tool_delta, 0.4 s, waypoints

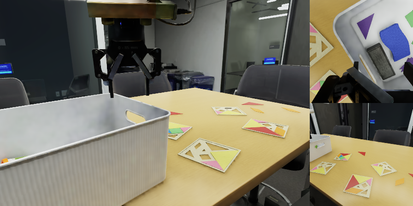R -58 86 404, -1 100 3, -98 0 -19, 75. Camera 273, 0 26 97, 100 2 0

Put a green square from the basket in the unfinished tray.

R524670536500504475499
